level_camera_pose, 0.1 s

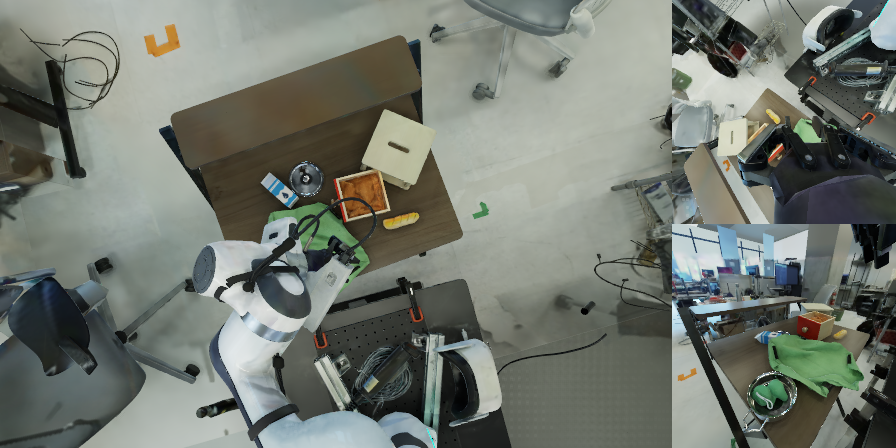R 27 846 -40, 63 78 -4, -46 33 -83, 45. Camera 1126, 0 100 6, 100 0 0
R507711240563578496454533417045

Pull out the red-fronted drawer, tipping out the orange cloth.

R502718248565576502466532412046
